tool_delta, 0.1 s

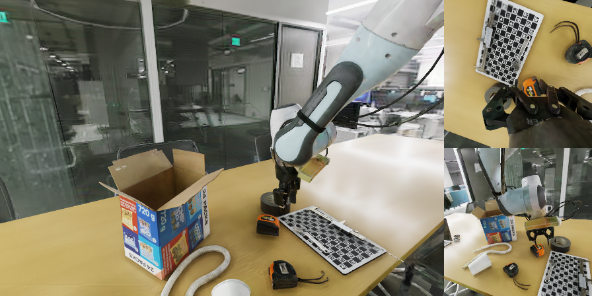R 219 405 649, 12 99 6, -69 13 -71, 61. Camera 526, -1 29 96, 100 2 0

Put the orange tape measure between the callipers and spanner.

R459526499516486453527
